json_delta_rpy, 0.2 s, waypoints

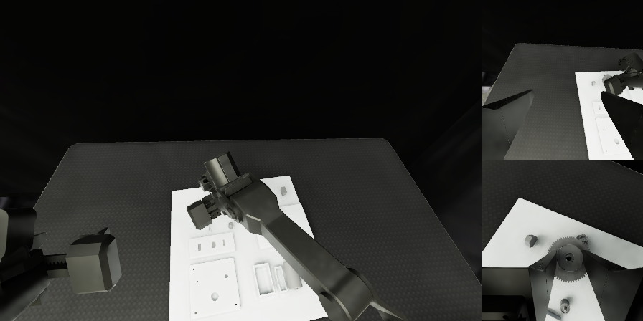R 522 50 59, 49 27 -83, 49 -87 1, 31. L 354 254 277, 75 2 -66, 3 -100 1, 86. Camera 232 25 602, 61 -6 -79, -7 -100 3

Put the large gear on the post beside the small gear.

{"right": {"position": {"x": -0.1, "y": -0.6, "z": -7.0}, "rotation": {"roll": 0.0, "pitch": 0.2, "yaw": -0.4}, "grip": 0.31}, "left": {"position": {"x": 0.0, "y": 0.0, "z": 0.1}, "rotation": {"roll": 0.0, "pitch": -0.1, "yaw": 0.0}}}
